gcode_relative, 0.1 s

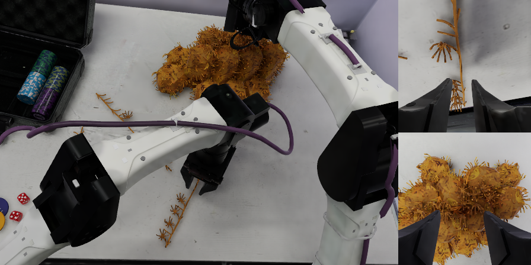R 554 -203 194, 76 -14 -64, -17 -99 2, 55. L 243 -96 36, -1 1 -100, -49 -87 0, 27. Camera 3 1 717, 47 -14 -87, -5 -99 13

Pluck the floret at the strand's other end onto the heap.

T2 G91 G1 X-0.7 Y1.1 Z-4.2 A0.3 B0.1 C-0.3 S28.2
